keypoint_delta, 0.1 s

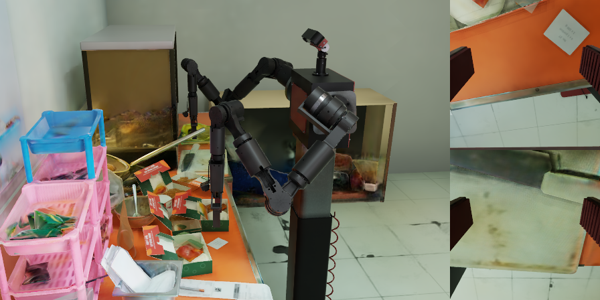R -160 731 2207, 1 100 0, -11 0 99, 86. L -25 724 1313, -1 100 1, 4 -1 100, 86. Camera 859, 0 34 94, 100 0 0

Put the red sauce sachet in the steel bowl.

R500500500500500500500500500 L477507497520501496483499500
